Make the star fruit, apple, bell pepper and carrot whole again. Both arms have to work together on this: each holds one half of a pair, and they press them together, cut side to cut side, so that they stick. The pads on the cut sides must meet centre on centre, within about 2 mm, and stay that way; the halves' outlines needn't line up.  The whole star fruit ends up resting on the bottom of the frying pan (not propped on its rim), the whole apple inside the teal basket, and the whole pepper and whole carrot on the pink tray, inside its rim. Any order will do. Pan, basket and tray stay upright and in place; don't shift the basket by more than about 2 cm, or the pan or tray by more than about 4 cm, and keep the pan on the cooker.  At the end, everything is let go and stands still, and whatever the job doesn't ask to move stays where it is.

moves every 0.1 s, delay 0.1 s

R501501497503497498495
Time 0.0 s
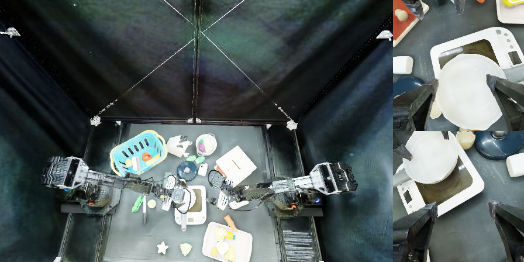C564 R522759291434574512541522589066 L497761289572570497481516403065

R501501495505494497495
R501501490509489495500
R500500486511485494500
R500499481513480492500
R499499478515476490500
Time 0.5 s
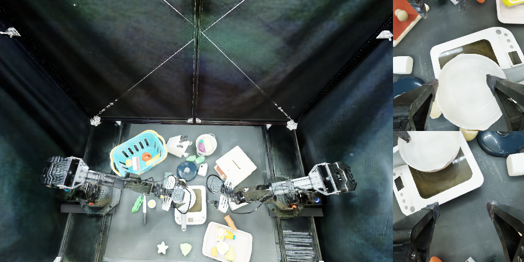C564 R525762289439578513530508595061 L497761289572570497481516403065

R500499476516475489500
R500499475516474488500
R500499476515473488500
R501499475514473488500
R501499475512473487500
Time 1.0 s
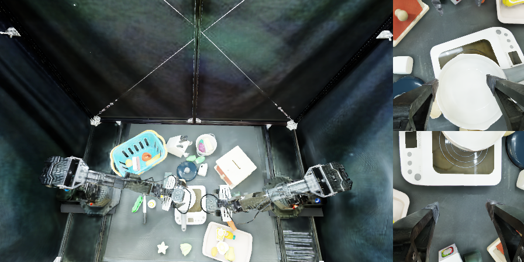C564 R527764282450586512494482598061 L497761289572570497481516403065

R502499475511472487500
R502499476510472487500
R502500474509472486500
R503499474508471486500
R503498474506471486500
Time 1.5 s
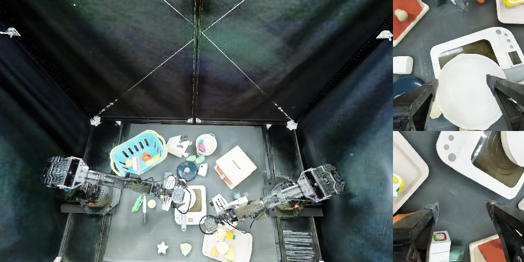C564 R531767272467594511444471578061 L497761289572570497481516403065

R503498475505470487500
R503499474504470486500
R503499474502470486500
R503499473501470486500
R503498473499471486500
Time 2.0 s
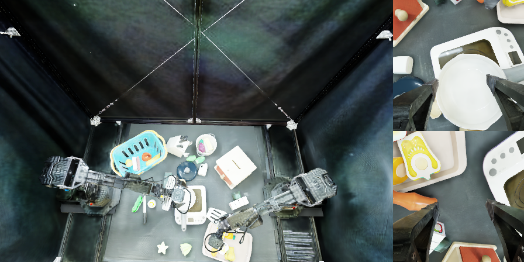C564 R534769264486599508410484540061 L497761289572570497481516403065

R504498473498471486500
R504497475497473488500
R504497476496474489500
R502496481496480492500
R501496484496485494500
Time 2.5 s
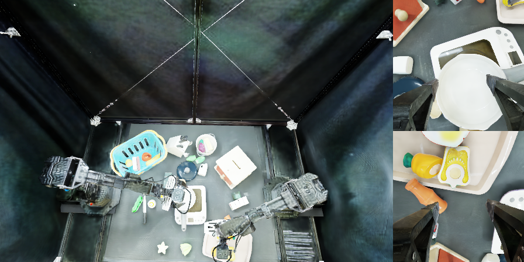C564 R537770256504600505400504500061 L497760289572570497481516403065

R500495486496489496500
R500495488497490496500
R499494489497493498500
R499495491498496500500
R498495492498498501500
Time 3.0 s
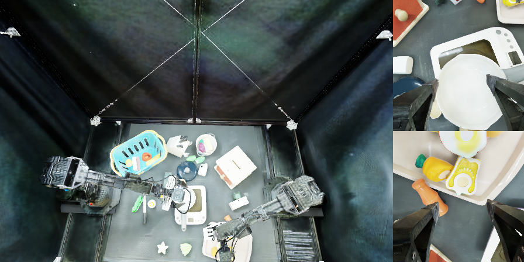C564 R538771254511599504402511486061 L497760289572570497481516403065

R498495493
R498494493
R498494493
R498494495
R498495497
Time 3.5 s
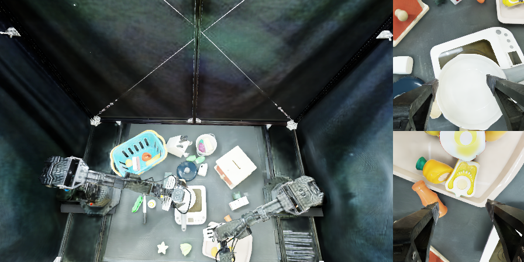C564 R538770252511599503402511485061 L497760289572570497481516403065

R499497498
R499498499
R500498499
R500498500
hold
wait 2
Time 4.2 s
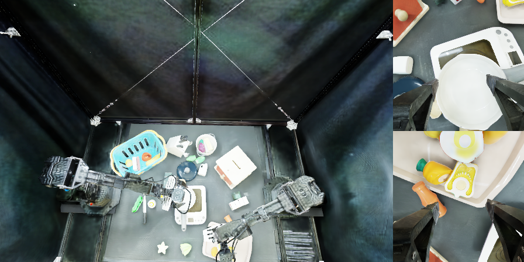C564 R537769252510599502402511484061 L497760289572570497481516403065

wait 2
R502503501503498501500
R504506501505497502500
R505511500505497501500
R506516502504498500500
R505518503503500500500
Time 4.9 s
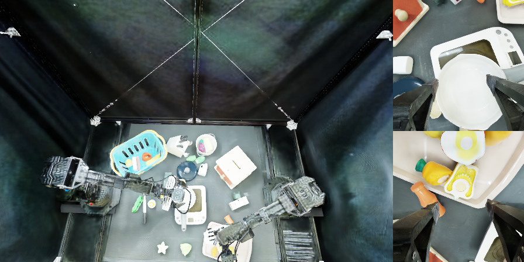C564 R538770251507600506402508481061 L497760289572570497481516403065

R506521504
R507521504502501498500
R506520503502500498500
R505519504502501498500
R506519504502501497500
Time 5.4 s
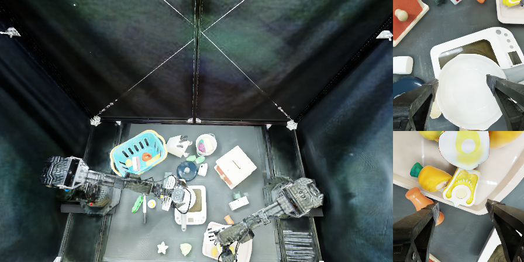C564 R538775251506600507402507480061 L497760289572570497481516403065

R506517503502501498500
R506517504502501497500
R505514504502501498500
R505511503
R505508504
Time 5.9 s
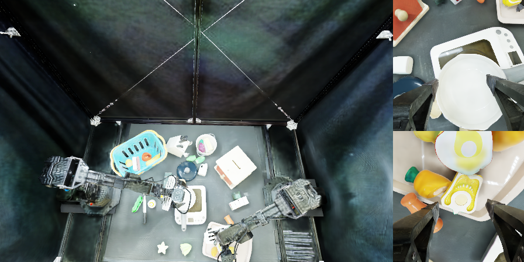C564 R538778251506600507402507481061 L497760289572570497481516403065

R506508503
R505508503
R506508504502500497500
R504506502501500498494
R503504502501500499494
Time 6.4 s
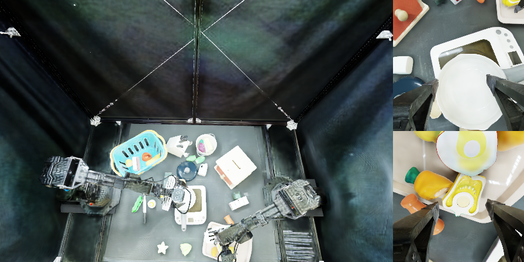C564 R539780252507599508402509481060 L497760289572570497481516403065

R501502501500500499487
R501501501500500499487
R500500500500500500487
R500500500500500500487
R499499499500500500494
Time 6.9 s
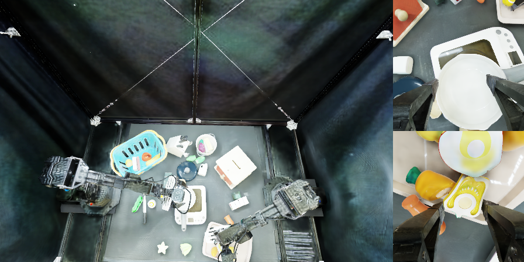C564 R539781252508599508402510481047 L497760289572570497481516403065

R500500500500500500494
R500500499500500500494
R499500500500500500504
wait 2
R499495503 L504497496499501497500
R499490505 L508495491499501494500
R499481506 L516491482496504488500
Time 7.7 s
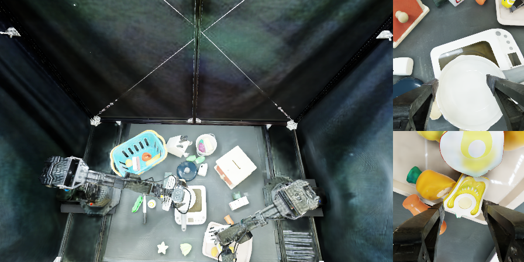C564 R540781253509599509402511481047 L498760289573568497481515403065

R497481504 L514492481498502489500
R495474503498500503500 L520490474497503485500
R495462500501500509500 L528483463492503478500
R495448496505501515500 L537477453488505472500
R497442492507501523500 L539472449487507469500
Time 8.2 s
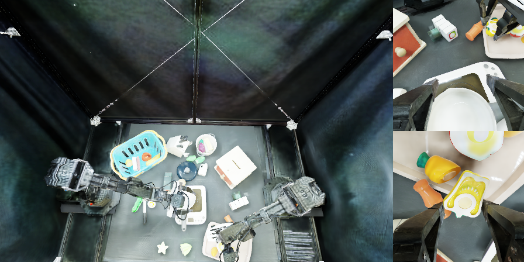C564 R540772255506599511402508482047 L508753279588547489481514403065

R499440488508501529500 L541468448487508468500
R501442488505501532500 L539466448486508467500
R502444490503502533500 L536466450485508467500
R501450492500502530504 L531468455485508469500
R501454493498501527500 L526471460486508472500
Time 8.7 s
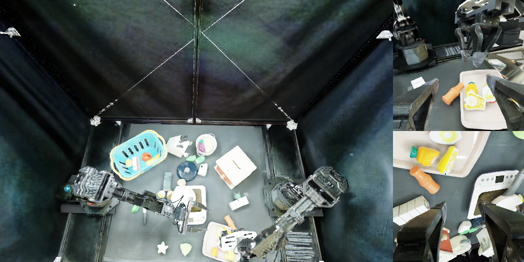C564 R541748250467592520406469487040 L525741258597499475475504403065

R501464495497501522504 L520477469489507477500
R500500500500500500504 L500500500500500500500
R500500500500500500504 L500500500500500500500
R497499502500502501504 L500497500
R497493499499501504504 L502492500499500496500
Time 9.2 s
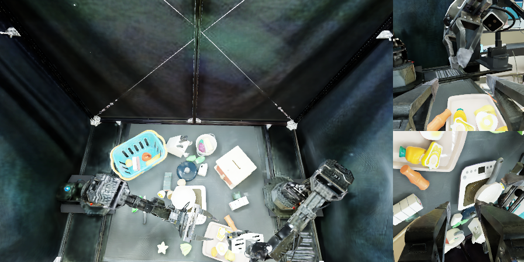C564 R542741248453586520412455488030 L529738251594481471471500404065

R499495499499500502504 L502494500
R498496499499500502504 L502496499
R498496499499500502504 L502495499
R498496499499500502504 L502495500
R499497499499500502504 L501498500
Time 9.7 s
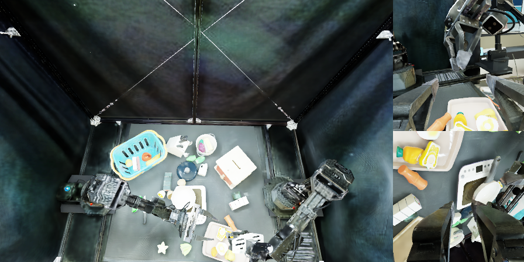C564 R542740248452586520412453489020 L530737251594479471470500404065

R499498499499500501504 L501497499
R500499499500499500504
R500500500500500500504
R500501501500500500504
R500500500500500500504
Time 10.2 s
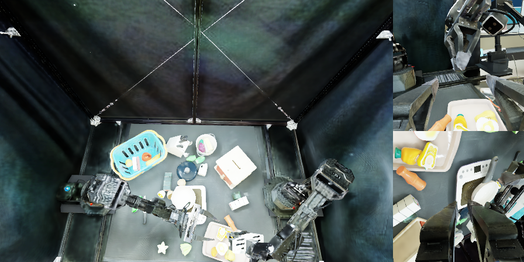C564 R541739248451585519413452489010 L530737251593479471470500404065

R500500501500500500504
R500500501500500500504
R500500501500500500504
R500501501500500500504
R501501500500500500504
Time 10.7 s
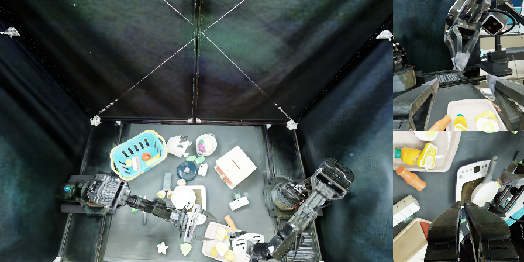C564 R541739248451585519413452489001 L530737251593479471470500404065

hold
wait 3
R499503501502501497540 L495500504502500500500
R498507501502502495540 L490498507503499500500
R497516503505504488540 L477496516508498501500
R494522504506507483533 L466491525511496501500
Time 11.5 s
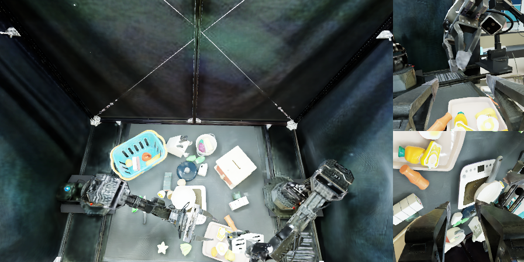C564 R542741249455587521411456489037 L528737252593480470470503405065

R494531506507509476520 L453488533515495501500
R493536506507510472508 L446489538518494501500
R493538506505511469500 L446491537517495500500
R494538506503511468500 L449494535516495501500
R495534505500510470500 L458497528512495501500
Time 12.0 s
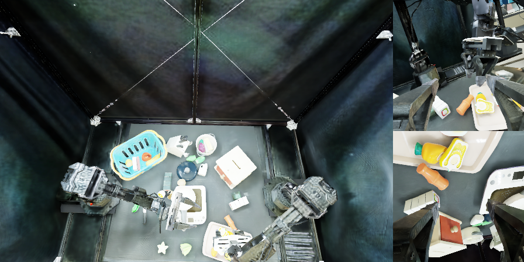C564 R540756252493594534400493498063 L509731264595486473477526406065

R495531505498509473500 L464500523510496501500
R496524503496507478500 L474503516506497501500
R496519501496505482500 L482504512504498501500
R497511499496503488500 L489506507502499501500
R498507499497502491500 L493505505
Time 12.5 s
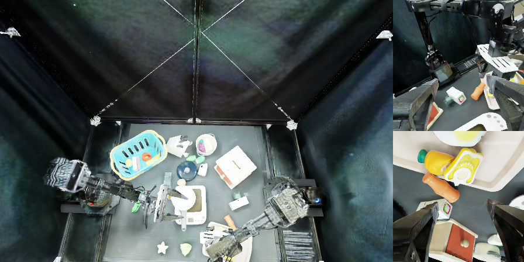C564 R539768254530590532404528510063 L498728271596488475482538409065

R498503499497501495500 L496506504
R498500498498500498500 L496507503
R498498499 L496506503
R498498498 L496506502
R498498498 L498505502
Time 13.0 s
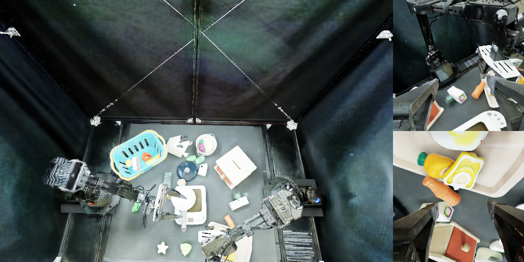C564 R539770254535589531406533511063 L497729272596488475482538410065

R498498498 L499503503
R499498499 L499502501
L500502500
hold
hold
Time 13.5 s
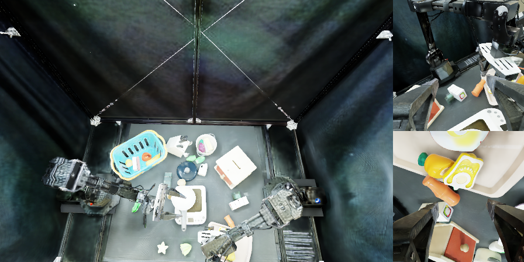C564 R539770254535589530406533510063 L496730272596489476482538409065

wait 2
R501501500497501500500
R502502499494502500500
R504504501491503500500
R506504502490504500500
R507506501493503500500
R508509500497502500500
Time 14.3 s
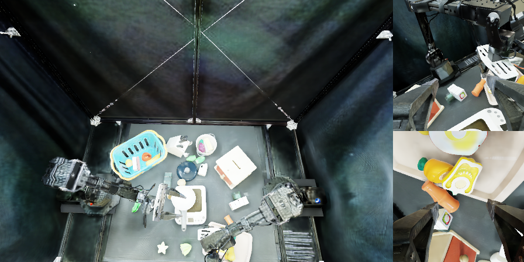C564 R539772254536591520407535510063 L496730272596489476482538409065

R509510500
R508510499
R508510499
R508510499
R509511498
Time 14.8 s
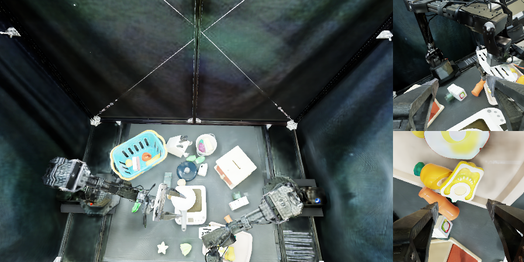C564 R540776254536592517407535510063 L496730272596489476482538409065

R509510498
R509511498
R510511499
R508508499
R507506499
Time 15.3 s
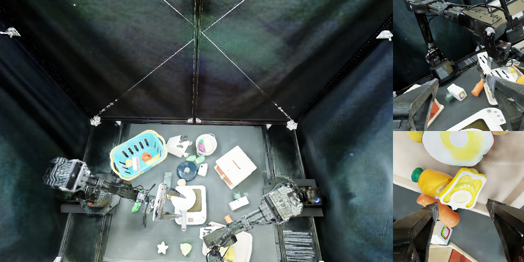C564 R541779254535592517406534509063 L496730272596489476482538409065

R506504499
R506504499
R507504499
R506503499
R505503499500499499494
R505503500500499499494
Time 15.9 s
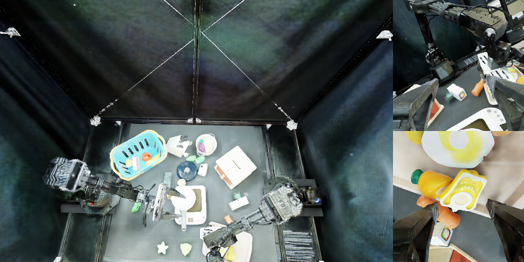C564 R542779254535592517406534510062 L496730272596489476482538409065

R505503500500499499487
R504502500500499499487
R502501499500500499487
R500501500500500500487
R499501501500500500487
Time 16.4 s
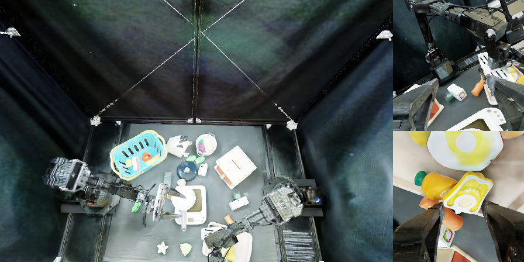C564 R543780253536592517407535510046 L496730272596489476482538409065

R499501501500500500494
R499500500500500500494
R499501501500500500494
R499500500500500500504
R500501501500500500514
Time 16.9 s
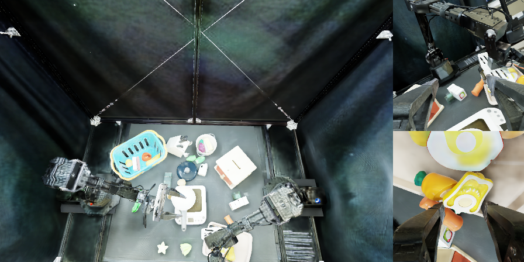C564 R543780253536592517407535510046 L496730272596489476482538409065

R499500501500500500509
R499501501500500500505
R498502501
R499502501
R499502501
R498502500500504502500
R499503498500508504500
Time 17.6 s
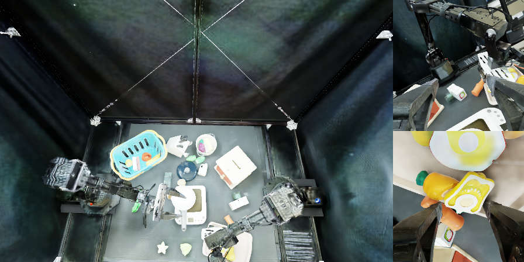C564 R544780253536592518407535510053 L496730272596489476482538409065

R499504498500511506500
R499503497499512507500
R500503498499508504500
R500503499499505502500
hold
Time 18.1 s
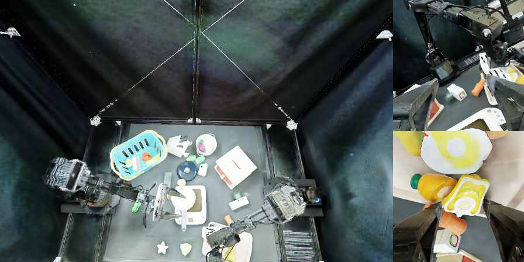C564 R543780252532594514407529521053 L496730272596489476482538409065

hold
R500502501500502500494
R500502501500502500494
R500501500500502500487
R501501500500501500487
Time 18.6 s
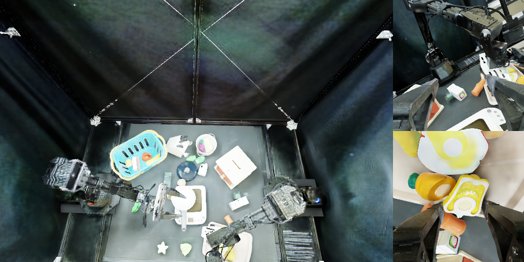C564 R543780252531594513406528522048 L496730272596489476482538409065

R502501501500501499487
R502501500500501500494
R502501500500501499494
R501501501500500500494
R502501500500500499504
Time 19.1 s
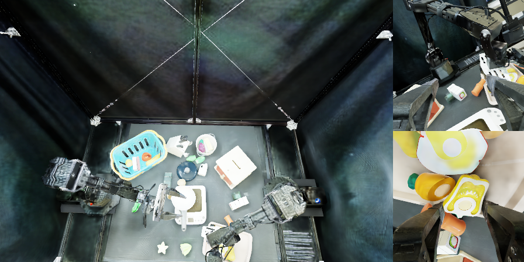C564 R543781252531594512407528522047 L496730272596489476482538409065

R502501501
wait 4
R502501500
R502501501
R502501500
hold
hold
hold
R502495502
R501488503
R501474503501500500500
R498462502501500503500
R493447497506497514500 L505500496498501500500
R488440493510495525500 L509500491495502500500
R487437486511492533500 L523499479489504499500
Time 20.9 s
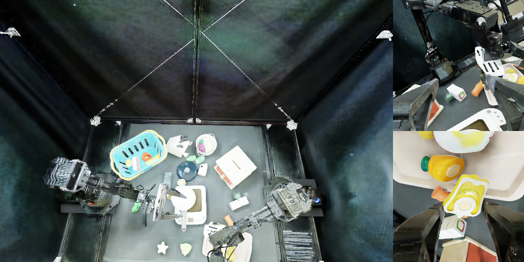C564 R544771254528594519406523524047 L497730272596489476481537409065

R489439485511491536500 L533500468484506499500
R489440488509493537500 L545499457478509497500
R489440489507494538500 L551497451474510496500
R489441490503495536500 L551497452474510494500
R490443489501495534500 L547497454476510494500
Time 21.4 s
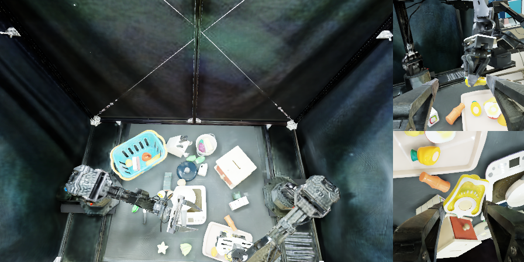C564 R541749248478592533405472515047 L515731258593478471472509404065

R491451491499496529500 L538496462480508493500
R492458493498497525500 L530495468483507493500
R493468495498498518500 L520494478488505495500
R495475497498498514500 L513494485492503496500
R496482498498499509500 L506493492496501497500
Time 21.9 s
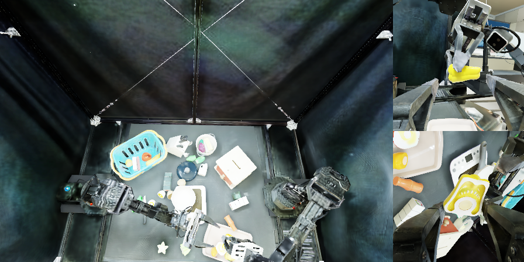C564 R539734245448579532419443510047 L530731245588463470463486408065

R497487498498499506500 L502494495
R497490499499500504500 L500493496
R496490499498500504500 L499494497
R497490499498500504500 L498495497
R497490499498501503500 L498494496
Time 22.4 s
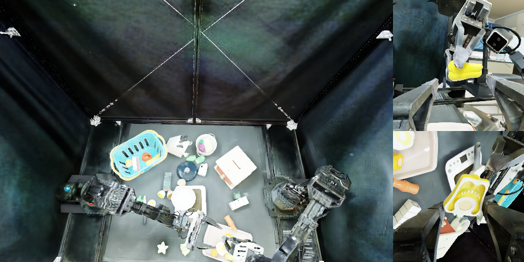C564 R539733244445577531421440510047 L531731244588462471462484409065

R498492499 L499494498
R498493499 L499494499
R498494498 L499495500
R498495499 L500496500
L500496499
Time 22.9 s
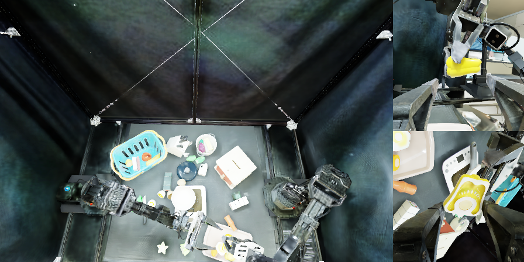C564 R538731245443577530422438511047 L531731243587461470462484409065

L499496500
L500496501
L500497500
hold
hold
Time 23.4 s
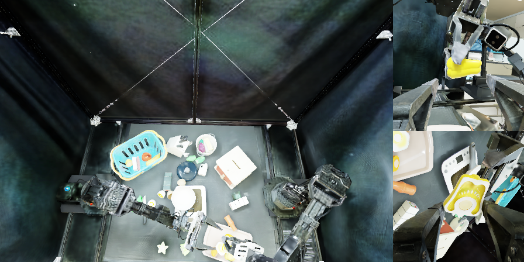C564 R538730244443577530422438511047 L531730243587461470462484409065

hold
L503497497499501499500
L506495494499502498500
L511493492
L515497491
L514503493
L512505494
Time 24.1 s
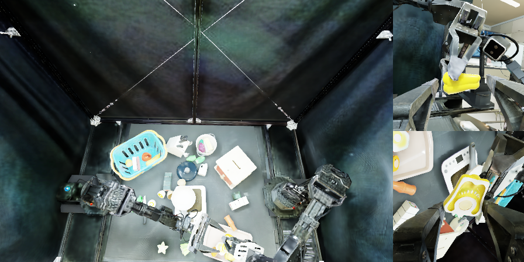C564 R538730244443577530422438511047 L535724241585457470460484410065

L508507496
L504510498
L502511498
L501511498
L502510499501500501494
L502511499501500502494
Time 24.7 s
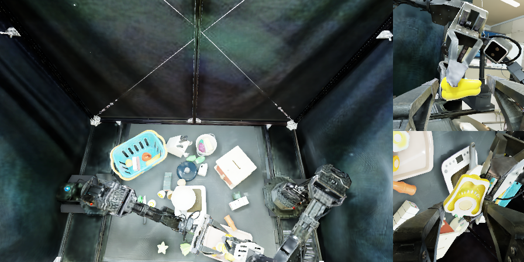C564 R538730244443577530422438511047 L537724240585457470460484410064

L501509499500500501487
L500505499500500501487
L500503500500500500487
L500502499500500501494
L500502499500500501494
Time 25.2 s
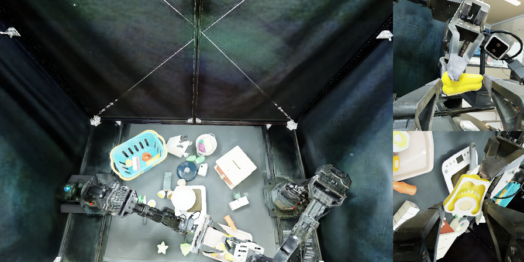C564 R538730244443577530422438511047 L537725240585458470460484410056

L500502500500500501494
L500502500500500500504
L500502500
L500503499
hold
L500503500
L500502500
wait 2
R500500500500500500514
R500500500500500500514 L500503500
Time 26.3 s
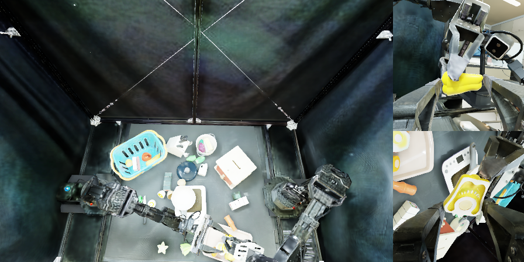C564 R538730244443577530422438512047 L537725240585457470460484410056

R500500500500500500510
L499496501
L500495502
L500495502
L500497502
R504497498 L495499505501500501500
R506492496 L490500509
R515481490 L477502519500498503500
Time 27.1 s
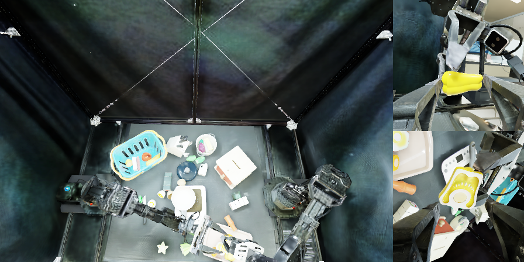C564 R538730245444577531422438512059 L536728239586460469460484410056

R522473485 L467503528500497504500
R522498479502497493500 L457507539500496505500
R517528476504497485500 L450510546501495506500
R510555476505498479500 L450512546501494506500
R508565476504498477500 L452512543501494506500
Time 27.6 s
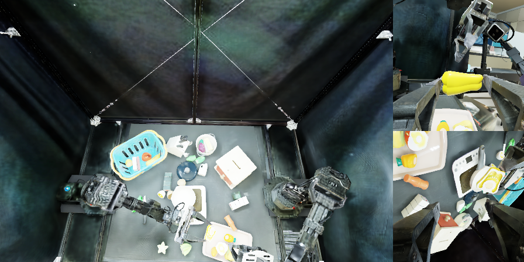C564 R546730237451581531416446508059 L519733251590468471464482408056

R507569478503499477500 L460511535500495505500
R506569479502501478500 L468510530500495505500
R506563480501502480500 L478508522501496504500
R506557482500502482500 L485506516501497503500
R505546486499502486500 L492503511
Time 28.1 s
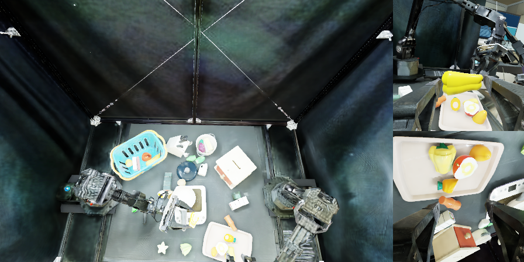C564 R549757228478591534403475506059 L504736262594474476470480407056

R504537489499501489500 L496503509
R503526492499501492500 L499502507
R503519494500501494500 L500502507
R502511497500501496500 L500501505
R501505499 L500502505
